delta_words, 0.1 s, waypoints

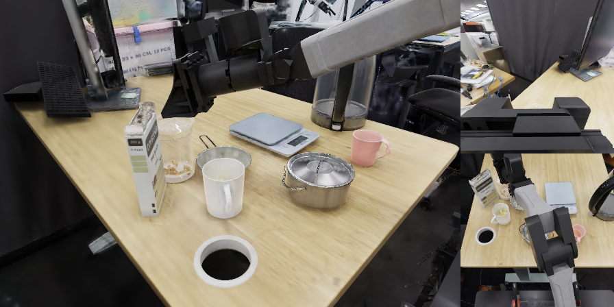R -121 206 534, -94 24 23, 24 0 97, 23. Camera 348, -1 49 87, 100 2 0

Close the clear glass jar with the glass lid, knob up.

R left 1 down 14 near 4 tipaway 0 close 23
